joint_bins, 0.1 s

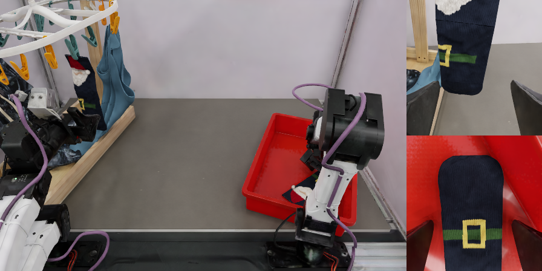R joints -15 81 34 -10 23 32, 271 -430 22, 36 -50 -78, -81 -59 0, 88. L joints 5 6 16 3 19 -12, 229 263 266, 95 -24 20, -27 -95 13, 79. Camera -462 -50 712, 81 0 -59, 0 -100 0

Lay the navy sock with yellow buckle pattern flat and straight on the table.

128 128 128 128 128 128 250 128 128 128 128 128 128 221
